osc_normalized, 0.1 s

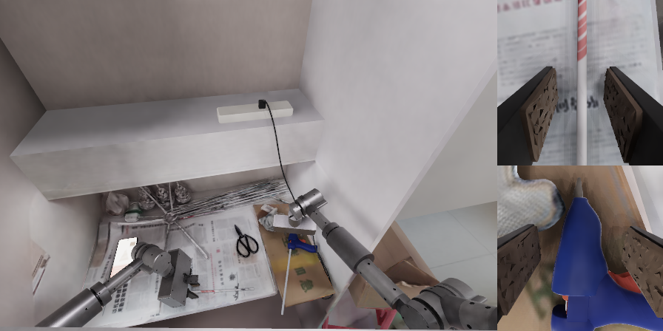R 611 -190 43, 32 -15 -93, -17 -98 10, 56. L 395 184 18, 1 -34 -94, -100 -5 0, 31. Base. Camera 80 -1 900, 74 0 -68, 0 -100 1

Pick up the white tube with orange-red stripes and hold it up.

[0.004, 0.001, -0.009, 0.013, 0.000, -0.005, -0.44, 0.000, 0.000, 0.000, 0.000, 0.000, 0.000, 0.23, 0.000, 0.000, 0.000]
